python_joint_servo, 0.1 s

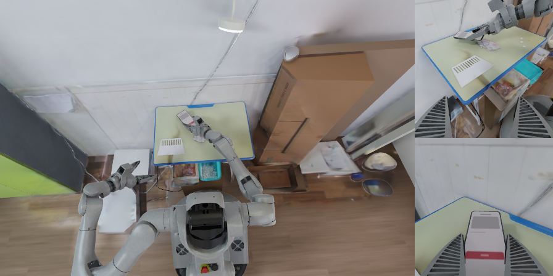R joints -28 -8 -28 -105 18 -59 2, 676 89 62, 71 50 -49, 57 -82 0, 76. L joints 116 41 -76 -144 -46 46 -55, 319 324 150, 55 -50 -67, -67 -74 0, 119. Camera -139 -15 1327, 47 -1 -88, -6 -100 -2
right.servo_j([-0.489, -0.135, -0.480, -1.826, 0.315, -1.034, 0.033])
right.gripper.move(0.076)
left.servo_j([2.030, 0.716, -1.332, -2.506, -0.811, 0.794, -0.964])
left.gripper.move(0.119)

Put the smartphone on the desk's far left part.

right.servo_j([-0.448, -0.094, -0.514, -1.753, 0.303, -1.000, 0.028])
right.gripper.move(0.065)
